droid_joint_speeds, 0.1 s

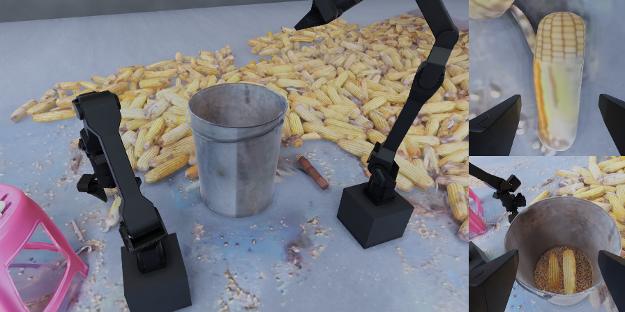R joints 39 81 131 -87 -12 0, 193 -127 580, 47 66 -59, 75 -65 -13, 61. L joints 16 118 61 -28 3 40, 335 416 55, 9 -2 -100, -41 -91 -2, 60. Camera -523 302 761, 78 -27 -57, -34 -94 -1

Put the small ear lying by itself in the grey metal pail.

[0.00, 0.00, 0.00, 0.00, 0.00, 0.00, 0.28, -0.02, 0.14, -0.03, 0.17, 0.00, -0.01, 0.30]
